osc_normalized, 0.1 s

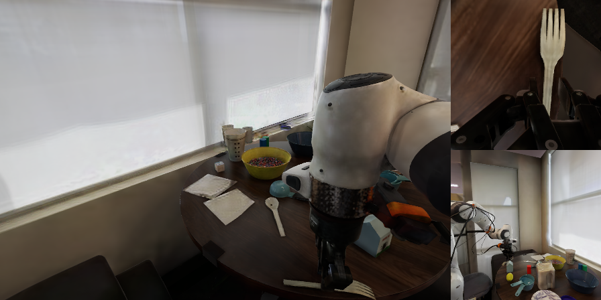R 388 312 25, 0 0 -100, -57 82 0, 29. Camera 299 616 407, 68 -62 -39, -70 -71 -8

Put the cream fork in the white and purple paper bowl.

[-0.001, 0.001, -0.012, 0.000, 0.000, 0.000, 0.35]
